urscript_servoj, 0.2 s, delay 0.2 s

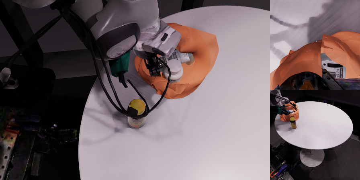R joints 25 29 6 -128 -12 166 21, 499 300 18, 16 6 -98, -36 93 0, 61. Camera 505 -135 801, -5 41 -91, 99 13 0
servoj([0.4356, 0.5094, 0.1005, -2.2331, -0.2115, 2.8912, 0.3625])
rq_move(78)

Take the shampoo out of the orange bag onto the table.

servoj([0.4365, 0.5048, 0.0989, -2.2452, -0.2115, 2.8995, 0.3635])
